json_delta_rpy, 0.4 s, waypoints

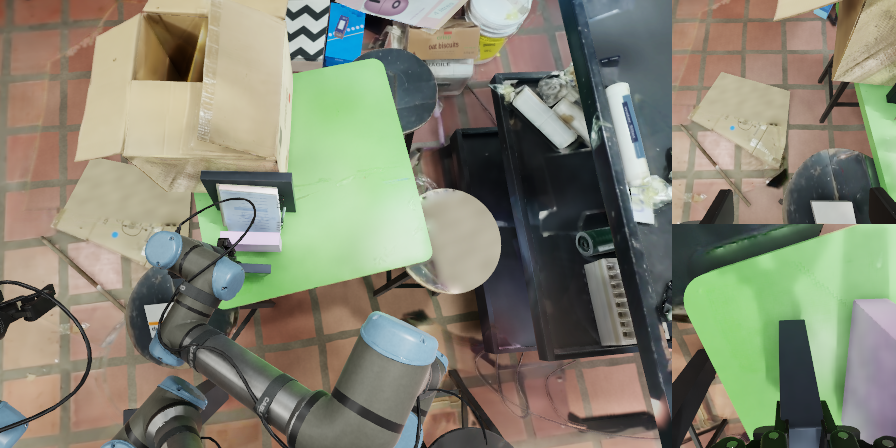R 424 53 145, -3 -26 -96, 99 -13 1, 20. L 376 378 461, 47 1 -88, 3 -100 0, 87. Camera 286 -150 1270, 20 -7 -98, -10 -99 5

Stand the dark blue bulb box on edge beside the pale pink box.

{"right": {"position": {"x": 1.4, "y": -0.9, "z": -5.6}, "rotation": {"roll": 0.0, "pitch": -0.1, "yaw": -0.1}, "grip": 0.00}}
